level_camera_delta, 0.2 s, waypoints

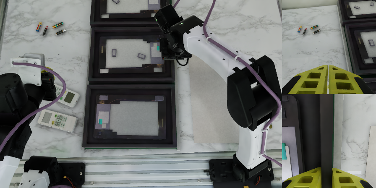R 92 804 403, -2 97 23, 100 2 0, 11. L -287 643 277, 5 51 86, 100 4 -8, 0. Camera 856, -2 95 30, 100 3 0

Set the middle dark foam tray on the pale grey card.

R507472500502500499489 L499500500500501500500
